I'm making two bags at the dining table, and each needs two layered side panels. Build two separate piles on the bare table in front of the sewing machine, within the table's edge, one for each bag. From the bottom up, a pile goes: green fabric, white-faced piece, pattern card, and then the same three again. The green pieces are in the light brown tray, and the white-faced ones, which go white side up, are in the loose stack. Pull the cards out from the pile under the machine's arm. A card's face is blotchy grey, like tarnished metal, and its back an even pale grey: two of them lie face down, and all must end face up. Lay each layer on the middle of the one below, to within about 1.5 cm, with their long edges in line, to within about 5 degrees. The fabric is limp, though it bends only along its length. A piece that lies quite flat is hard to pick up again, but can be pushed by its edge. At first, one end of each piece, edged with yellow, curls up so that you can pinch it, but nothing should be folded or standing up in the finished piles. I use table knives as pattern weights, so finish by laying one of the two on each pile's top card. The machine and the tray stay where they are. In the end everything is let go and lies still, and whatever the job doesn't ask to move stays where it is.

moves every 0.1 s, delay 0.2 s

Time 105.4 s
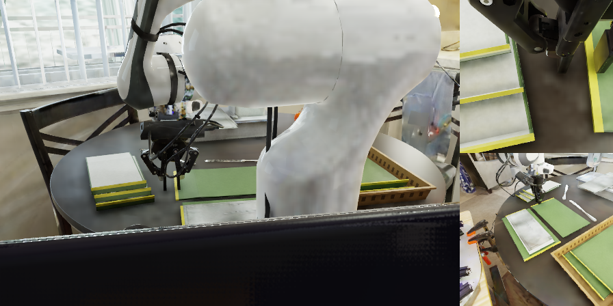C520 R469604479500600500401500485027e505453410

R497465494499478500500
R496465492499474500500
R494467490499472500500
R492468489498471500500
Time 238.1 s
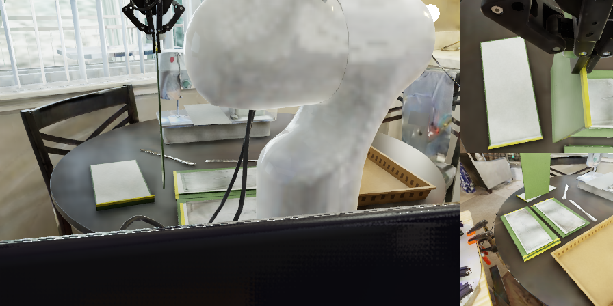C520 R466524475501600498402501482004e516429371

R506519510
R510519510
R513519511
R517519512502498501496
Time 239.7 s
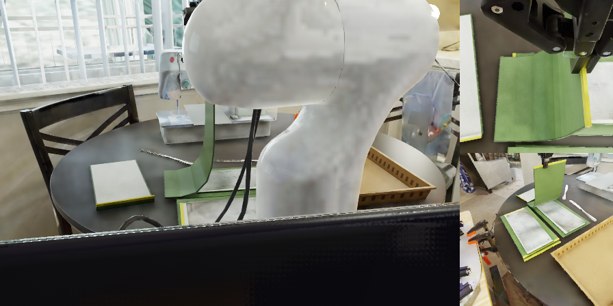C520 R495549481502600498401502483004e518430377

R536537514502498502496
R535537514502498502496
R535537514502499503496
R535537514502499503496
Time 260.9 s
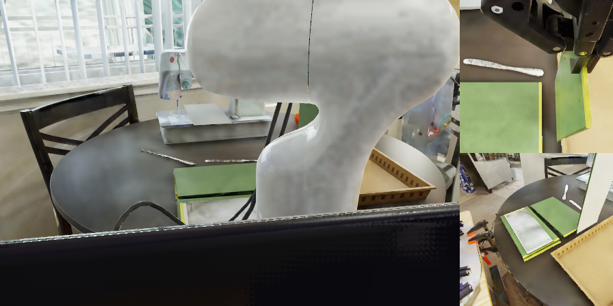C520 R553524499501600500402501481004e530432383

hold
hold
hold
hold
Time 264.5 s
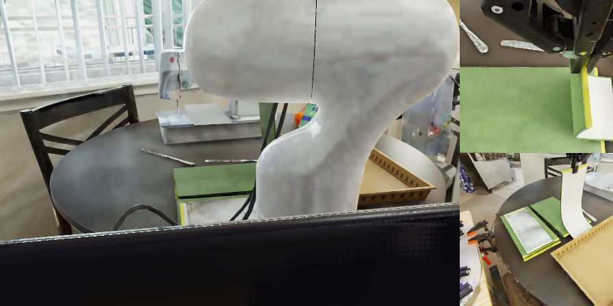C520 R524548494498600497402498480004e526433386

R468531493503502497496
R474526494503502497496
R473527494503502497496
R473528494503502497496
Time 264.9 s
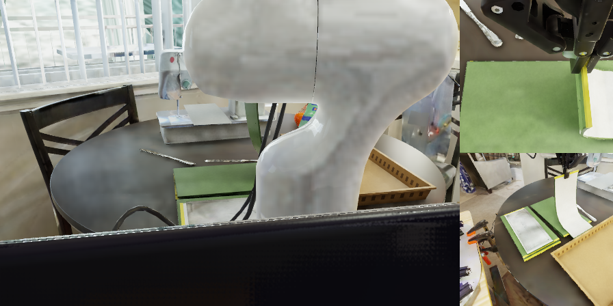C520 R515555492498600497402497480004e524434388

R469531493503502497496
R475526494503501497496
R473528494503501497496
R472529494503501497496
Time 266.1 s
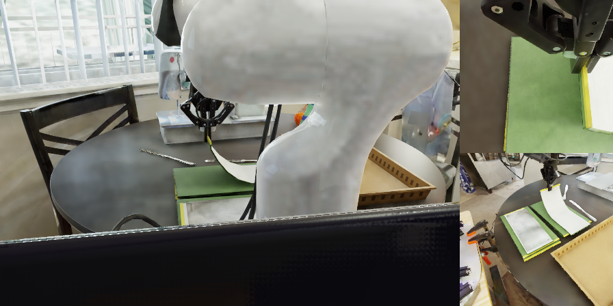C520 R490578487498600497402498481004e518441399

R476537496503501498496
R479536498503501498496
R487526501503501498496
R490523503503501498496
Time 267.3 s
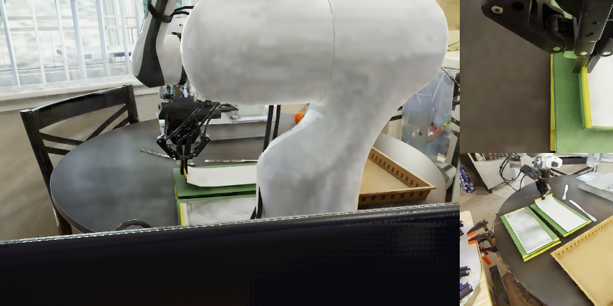C520 R476596484498600497402498481004e512450409

R501502501502500499523
R501501499501500499521
R501501498500500500512
R501500498
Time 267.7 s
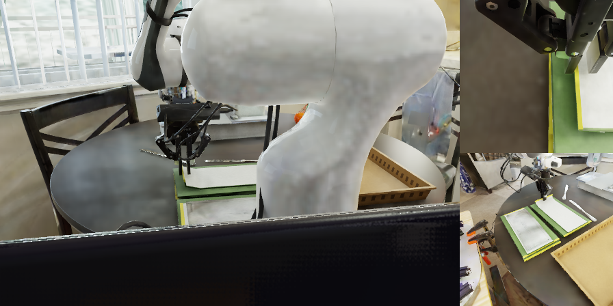C520 R477597485500600499402500481019e511450409

R501500498
R501500498
R501500498
hold
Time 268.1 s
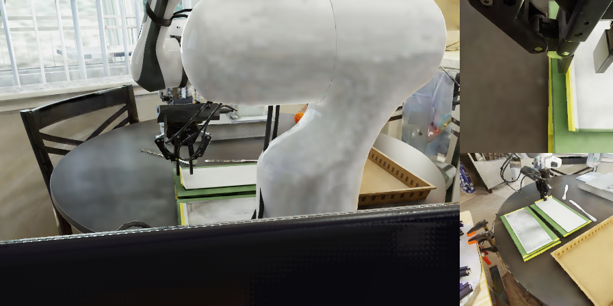C520 R477597485500600500402500481027e511450409

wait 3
R493500498
R487500497
R485501497
R483503496
R484505497
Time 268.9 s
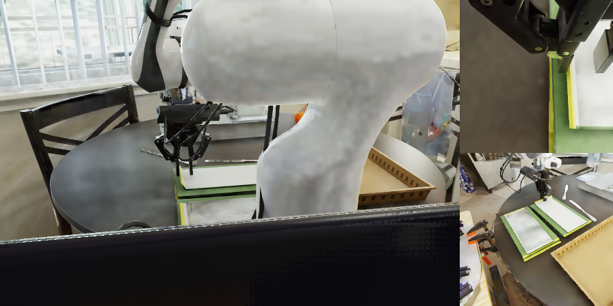C520 R476597484500600499402500481027e511450409

R485507498
R487509499
R488510500
R489509501
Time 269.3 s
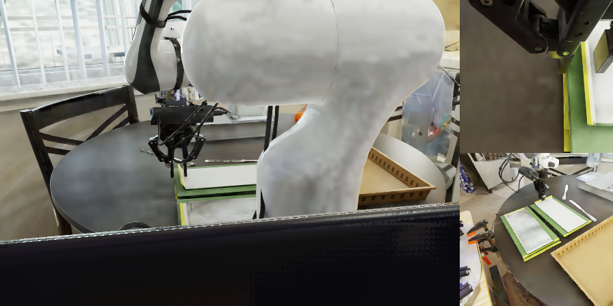C520 R473598483500600499402500481027e509451409

R491508503
R492508504
R494506504
R494505505
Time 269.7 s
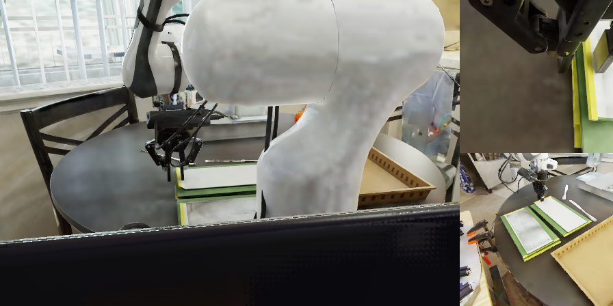C520 R471600482500600499402500481027e509451410

R495504505
R495503506
R495502506
R495502506
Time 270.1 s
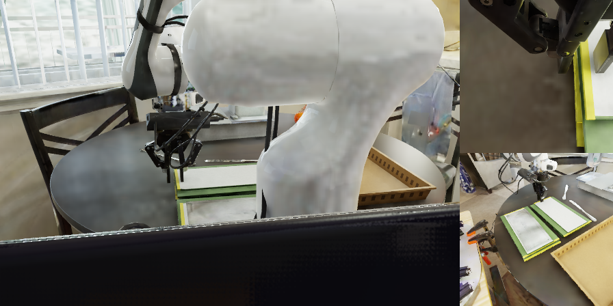C520 R471601482500600499402499481027e508452410

R495503504
R497503503
R499502501
hold
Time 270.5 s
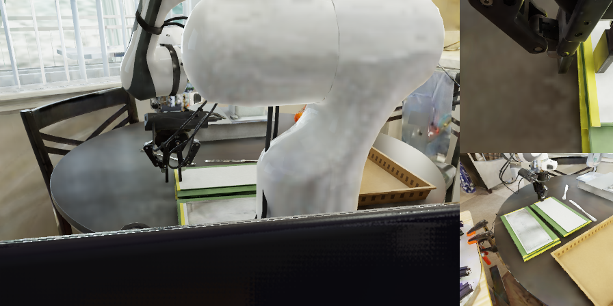C520 R470601483500600500402500481027e508453411

R502501499
R502501499
R502501499
R502500499
R502500499
R502500499
R502501498
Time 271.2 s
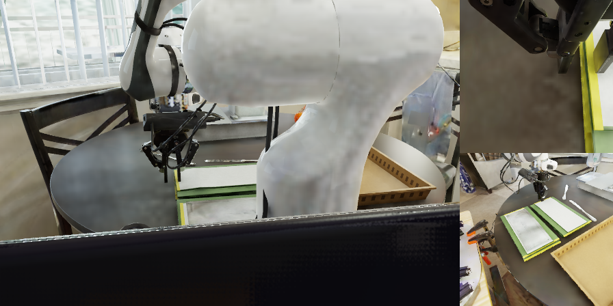C520 R469601484500600500402500481027e508453411

R502501498
R501501498
R501497498
R501492498
R501483498
R501473498
R502468500501496494509
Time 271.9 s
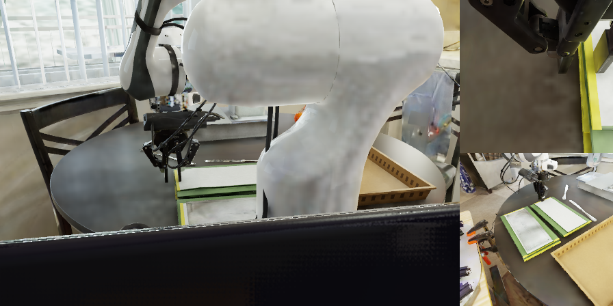C520 R470601484500600499402500481027e507453411

R502465502502493488509
R503466507504489483507
R502468510504487480500
R504470517505485479500
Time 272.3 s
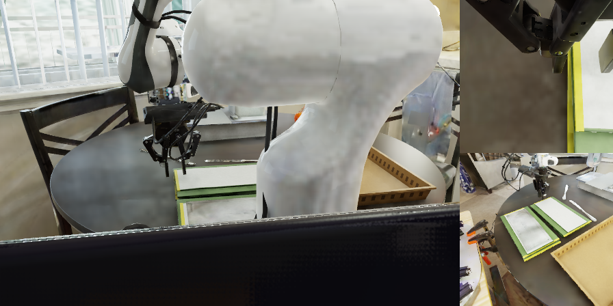C520 R472596484508600499403508477036e506451409

R507472523506484479500
R511474532507483481500
R514477538507483482500
R515482543507482484500
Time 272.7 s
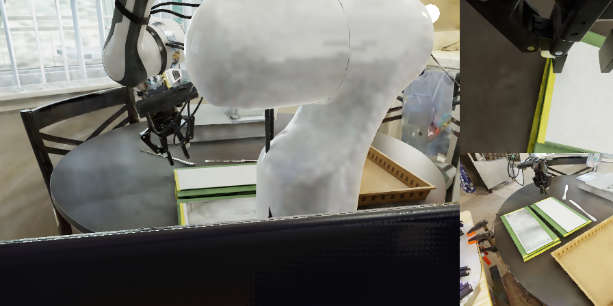C520 R474589489530595507412530463036e500451406

R515486546507481486500
R509491536505485490500
R508493536505484491500
R507494539506482492500
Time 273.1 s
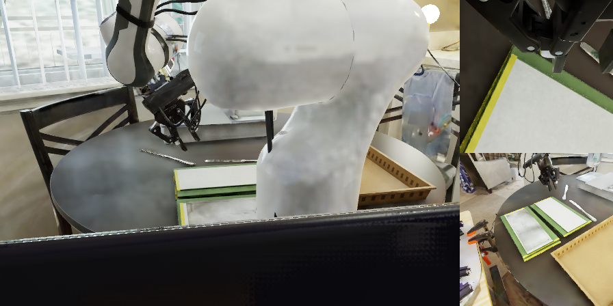C520 R481584501544587521427549453036e497452406

R504495535505483494500
R503497538506481495500
R503498541508479495500
R500499534506482497500
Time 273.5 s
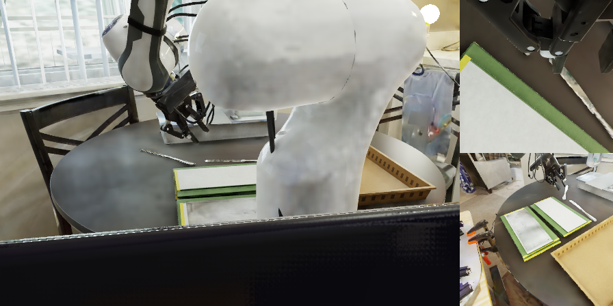C520 R486582511550580533440559447036e496455408

R501501535508482497500
R500501539510480496500
R500502542512477496500
R499505542513477496500
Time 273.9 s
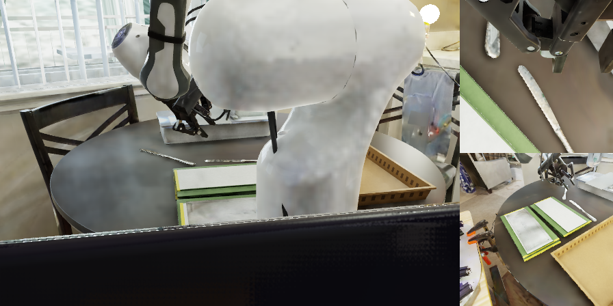C520 R491580523549573548455568442036e495457410

R498507540513477496500
R496509538513477496500
R493511534514478496500
R490512529513479496500
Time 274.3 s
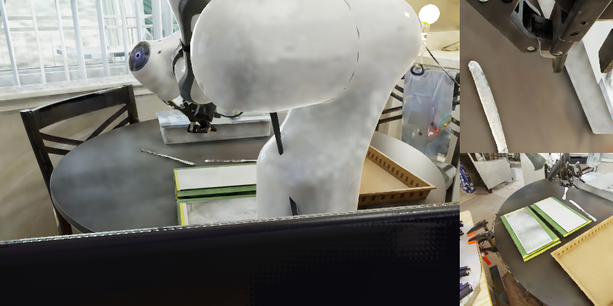C520 R495580535542559568475580446036e492462412

R488513520509485498500
R488513516508487499500
R490511514508489498500
R493509512509490498500
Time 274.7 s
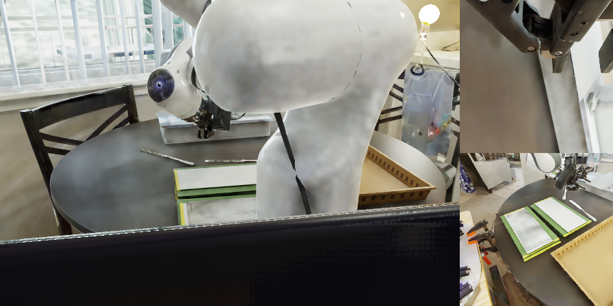C520 R495582544531546584491589455036e488470415

R494508508506492499500
R494509506506493499500
R494508505506493499500
R495509505506493499500
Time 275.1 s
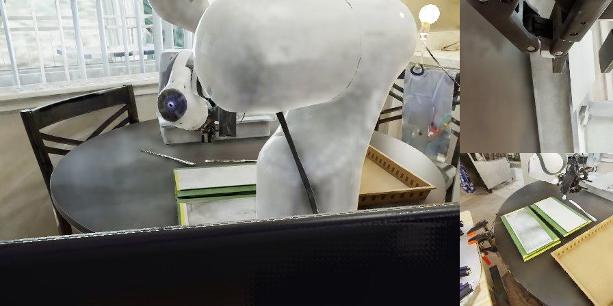C520 R494583549523536590500593463036e486474417

R495510504506493499500
R495510503505495499500
R496510500502497500500
R496509498
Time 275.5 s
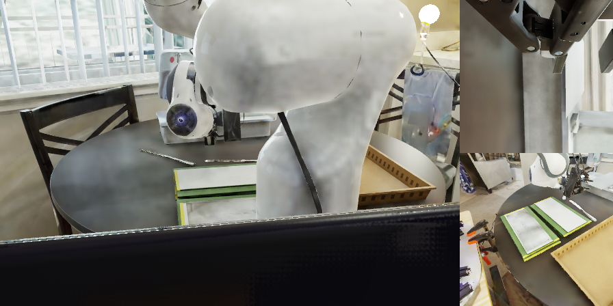C520 R494583552517527595506596472036e485477418

R496507496
R497506496498501503500
R498506495498501503500
R499506495498501503500
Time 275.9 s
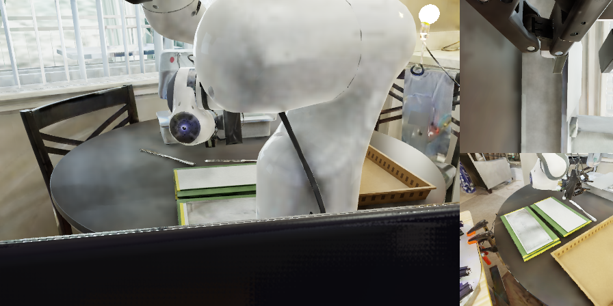C520 R493584553515524596509596475036e485479418

R500506495498501502500
R502505496
R503503497
R504501498
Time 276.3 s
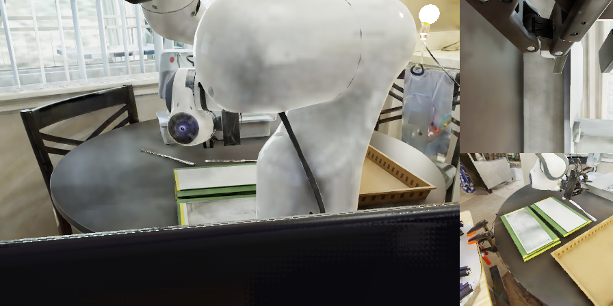C520 R492585552515525596507596474036e485479418

R503500498
R501499498
R500498498
R499498498
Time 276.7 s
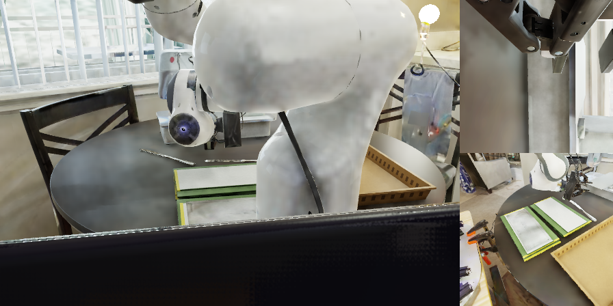C520 R493586552515525596506596473036e485479419

R499498498
R500498498
R500498498
R500498498
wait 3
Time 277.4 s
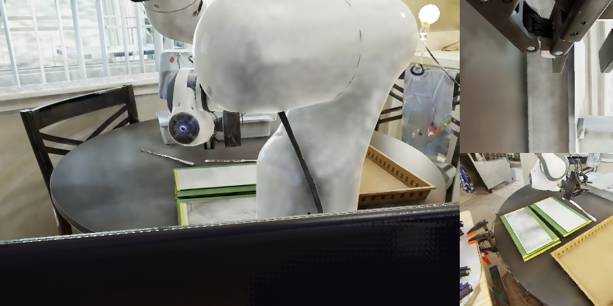C520 R493585552515526595506596473036e486479419

hold
hold
hold
R498503510
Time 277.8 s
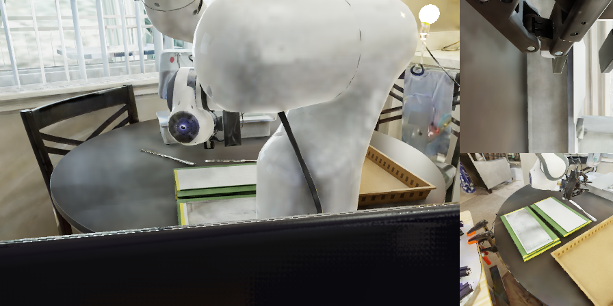C520 R493585551515526595506596473036e486478419

R496506519
R494507526
R494509532
R496512531
R497514528
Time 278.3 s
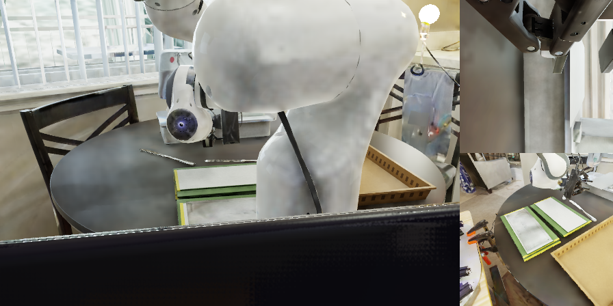C520 R492584554515526595506596472036e486479419

R498514523
R497513519
R498511515500500501464
R498510512500500501464
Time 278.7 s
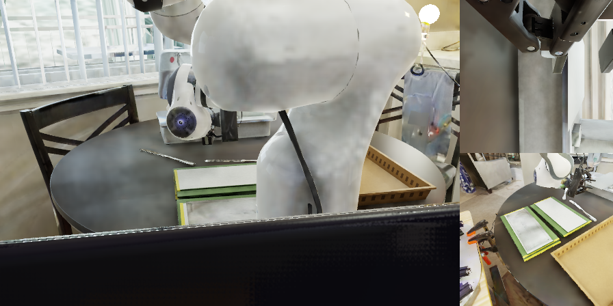C520 R491585559516526595507596472036e488483422

R499509510500500500467
R499509509500500500477
R499510508500500500487
R499509507
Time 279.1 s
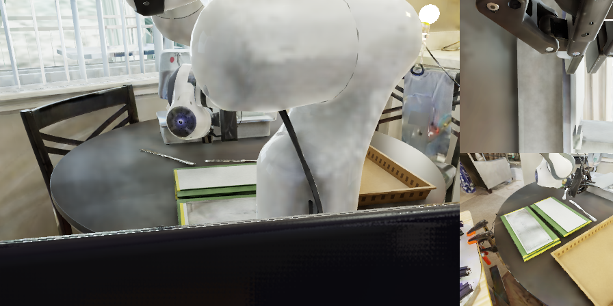C520 R491585560516527595506596472008e488484422

R499508505
R499506503
R499504501
R499502499
